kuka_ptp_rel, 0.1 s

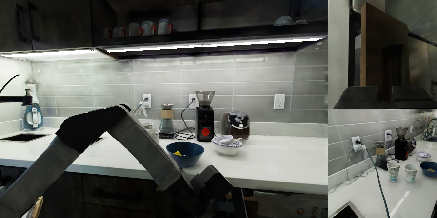R joints -25 135 84 5 -32 41, 522 -120 -75, 76 23 -61, -44 -50 -74, 0. Camera 176 -414 315, 52 85 -11, 85 -53 -1

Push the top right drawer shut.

PTP_REL {A1 0.80, A2 0.36, A3 0.67, A4 -0.02, A5 0.70, A6 0.50}
GRIP(0.1)
